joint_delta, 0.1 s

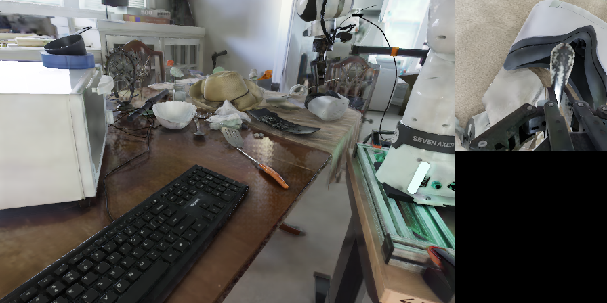R joints -26 16 -39 -121 2 130 -61, 505 221 145, 0 -18 -98, -100 7 -2, 13. Camera -662 260 308, 88 25 -41, 30 -95 7

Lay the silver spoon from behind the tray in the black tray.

R529357482397462510588487
